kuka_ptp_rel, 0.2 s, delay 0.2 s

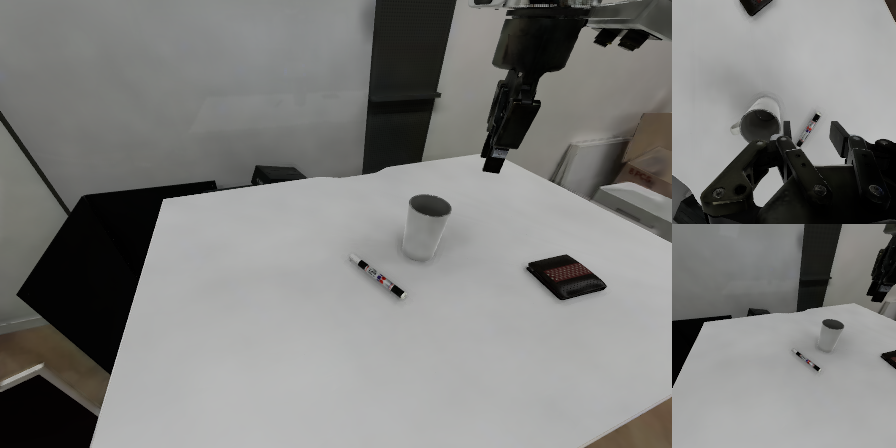R joints 8 5 -3 -124 1 129 -44, 543 43 268, -1 -1 -100, -75 66 0, 47. Camera 284 389 427, 73 -30 -61, -37 -93 2

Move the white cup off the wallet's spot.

PTP_REL {A1 -0.01, A2 2.31, A3 0.18, A4 0.51, A5 -0.32, A6 2.64, A7 -2.28}
GRIP(41.6)
